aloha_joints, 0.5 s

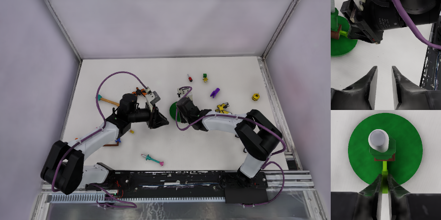R joints 44 100 52 0 21 22, 323 -52 45, 69 19 -70, 26 -97 -1, 9. L joints -29 75 37 10 44 -5, 239 39 159, 22 -92 -33, -84 -35 41, 21. Camera -150 17 968, 48 2 -88, -1 -100 -3
[-0.502, 1.303, 0.650, 0.177, 0.769, -0.086, 0.24, 0.773, 1.746, 0.910, -0.002, 0.361, 0.377, 0.10]

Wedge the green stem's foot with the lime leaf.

[-0.502, 1.303, 0.650, 0.177, 0.769, -0.086, 0.23, 0.749, 1.781, 0.968, 0.000, 0.355, 0.362, 0.00]
